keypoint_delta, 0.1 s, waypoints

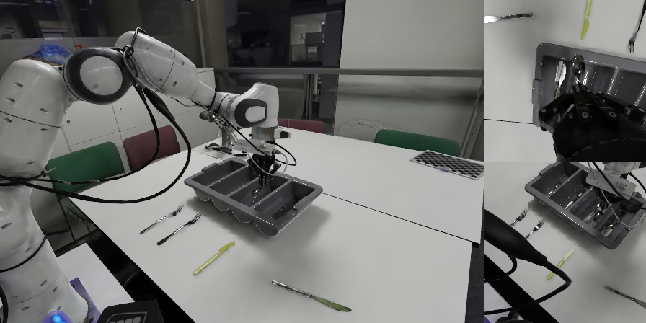R 48 460 800, -5 100 -7, -84 -1 54, 7. Camera 639, -3 42 91, 100 6 0

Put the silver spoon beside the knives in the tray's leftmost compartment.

R461503560493499504505499497
